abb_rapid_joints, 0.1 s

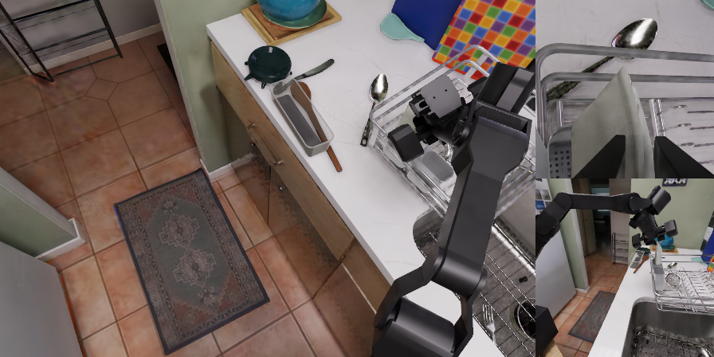R joints -59 129 129 -41 -22 -53, 479 369 470, 39 68 -62, 89 -11 44, 10. Camera -9 150 982, 25 42 -87, 87 -50 1
MoveAbsJ [-58.6,128.8,128.6,-41.5,-22.4,-52.7], vmax, fine, tool0;
g_MoveTo 10.3;

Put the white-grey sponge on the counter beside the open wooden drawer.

MoveAbsJ [-58.6,128.2,131.0,-43.6,-22.5,-52.6], vmax, fine, tool0;
g_MoveTo 7.3;
